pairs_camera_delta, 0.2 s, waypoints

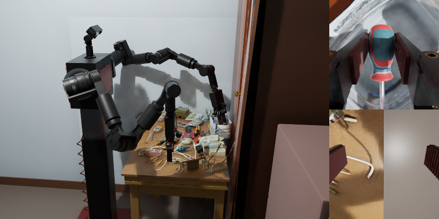R 29 229 1514, 1 94 34, -11 34 -93, 86. L 373 93 2006, 25 96 12, -66 26 -71, 31. Camera 847, 0 -94 -34

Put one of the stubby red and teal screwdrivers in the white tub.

R: rotation rx=+0.1 ry=-0.1 rz=+0.0 | L: position x=+0 y=+12 z=+5 rotation rx=-0.2 ry=-0.1 rz=+0.0 grip=-31
